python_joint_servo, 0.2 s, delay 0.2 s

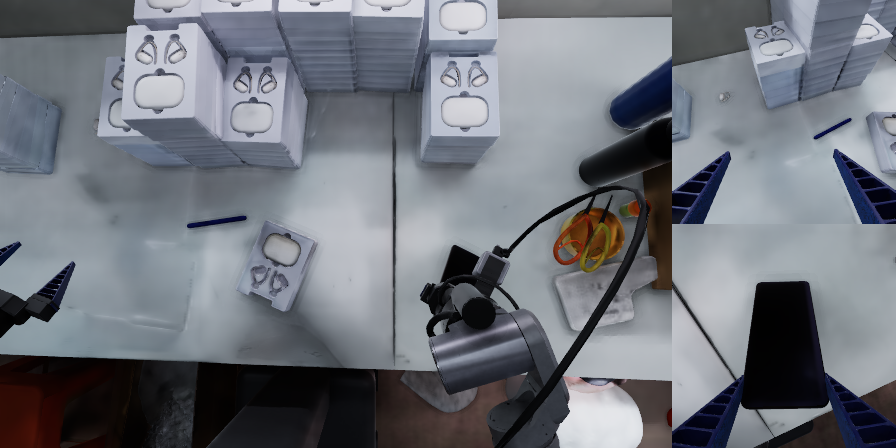R joints 0 -54 -1 -119 -46 92 -41, 276 -397 118, 19 -10 -98, -46 -89 0, 78. L joints 24 37 26 -143 57 58 98, 344 305 267, 79 -25 -57, -30 -95 -1, 103. Camera 328 -237 868, 12 9 -99, 2 -100 -9
right.servo_j([0.004, -0.937, -0.020, -2.079, -0.808, 1.598, -0.719])
right.gripper.move(0.078)
left.servo_j([0.424, 0.637, 0.452, -2.497, 0.992, 1.019, 1.703])
left.gripper.move(0.103)

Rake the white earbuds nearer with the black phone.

right.servo_j([0.030, -1.023, 0.034, -2.308, -0.837, 1.543, -0.775])
right.gripper.move(0.037)
left.servo_j([0.422, 0.654, 0.456, -2.487, 1.033, 1.019, 1.721])
